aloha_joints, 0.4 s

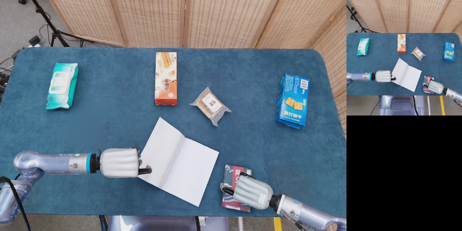R joints 32 -80 -16 -59 -125 77 -19, 283 -256 20, 2 12 -99, 15 98 12, 98, tips -34 68 137, -44 152 145, -40 75 88, -58 70 83, -71 71 70. L joints -31 -107 -79 -45 38 -85 130, 333 78 119, -3 -40 -91, -9 -91 41, 34, tips 3 92 120, 20 126 147, 25 77 92, 37 78 76, 51 81 62. Camera 221 -24 843, 37 0 -93, 2 -100 0
[-0.534, -1.863, -1.380, -0.780, 0.670, -1.486, 2.272, 0.32, 0.003, 0.092, 0.120, 0.020, 0.126, 0.147, 0.025, 0.077, 0.092, 0.037, 0.078, 0.076, 0.051, 0.081, 0.062, 0.553, -1.389, -0.272, -1.037, -2.173, 1.339, -0.338, 0.95, -0.034, 0.068, 0.137, -0.044, 0.152, 0.145, -0.040, 0.075, 0.088, -0.058, 0.070, 0.083, -0.071, 0.071, 0.070]

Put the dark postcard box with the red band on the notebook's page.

[-0.534, -1.863, -1.380, -0.780, 0.670, -1.486, 2.272, 0.30, 0.003, 0.092, 0.120, 0.020, 0.126, 0.147, 0.025, 0.077, 0.092, 0.037, 0.078, 0.076, 0.051, 0.081, 0.062, 0.635, -1.296, -0.263, -1.280, -2.113, 1.101, -0.463, 1.00, -0.034, 0.068, 0.137, -0.044, 0.152, 0.145, -0.040, 0.075, 0.088, -0.058, 0.070, 0.083, -0.071, 0.071, 0.070]
